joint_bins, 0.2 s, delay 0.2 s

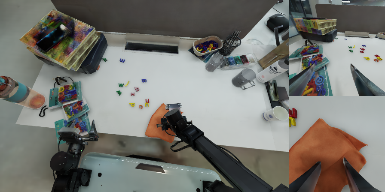R joints 38 92 53 -26 11 25, 302 -110 27, 42 9 -90, 17 -99 -2, 50. L joints 4 4 1 -6 -1 -1, 241 310 114, 98 5 -20, 6 -100 2, 88. Camera 157 11 739, 36 4 -93, 8 -100 -1

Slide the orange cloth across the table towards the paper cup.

97 124 123 132 116 100 144 128 128 128 128 128 128 255
